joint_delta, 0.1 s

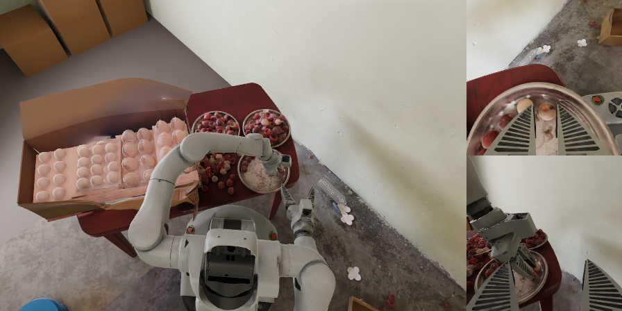R joints -142 5 9 -166 5 -24 6, 360 -268 202, 94 -2 -35, -3 -100 0, 119. L joints -26 -4 120 -73 -74 35 -19, 503 -216 48, 13 -38 -92, -98 8 -17, 35. Camera -152 -1 1328, 50 1 -87, 7 -100 2

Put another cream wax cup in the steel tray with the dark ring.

L456499525493558463417499
